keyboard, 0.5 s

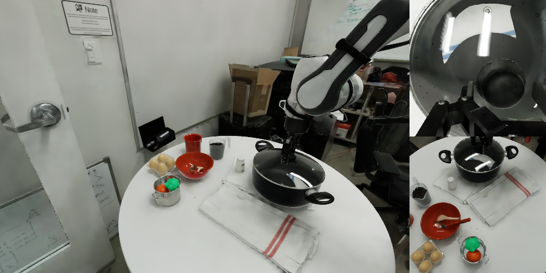R 300 393 598, -1 100 -1, -62 -1 -79, 68. Camera 533, 0 46 89, 100 -1 0

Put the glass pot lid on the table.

> x40
